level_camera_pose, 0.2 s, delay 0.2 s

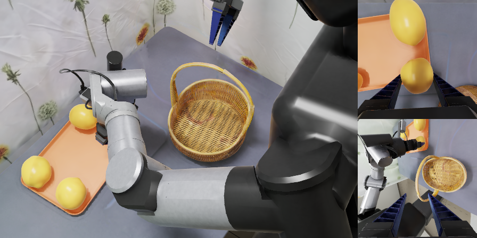R 89 649 637, -33 72 -61, 40 70 60, 60. L -177 918 540, -19 97 18, 61 -3 80, 75. Camera 968, 0 84 54, 100 0 0
R522662409467572439540570560060 L456729385481597518561497580075

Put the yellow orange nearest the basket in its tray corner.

L456731385481597518561497579058
